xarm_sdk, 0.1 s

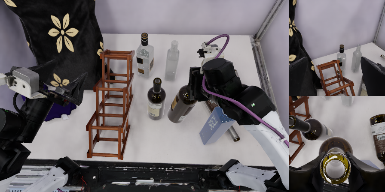R 249 -145 326, 72 27 -63, 23 -96 -16, 33. L 200 204 500, 88 -41 24, -42 -91 -1, 84. Camera -120 -7 981, 45 3 -89, 2 -100 -2
right.set_servo_cartesian([249.1, -144.6, 326.0, -166.1, -49.3, 2.7])
right.set_gripper_position(336)
left.set_servo_cartesian([200.4, 204.4, 499.9, -1.6, -76.3, 156.7])
left.set_gripper_position(850)

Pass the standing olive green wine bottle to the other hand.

right.set_servo_cartesian([234.4, -131.2, 371.1, -149.5, -48.2, -6.2])
right.set_gripper_position(0)
left.set_servo_cartesian([195.1, 199.2, 502.0, -30.0, -66.7, 181.8])
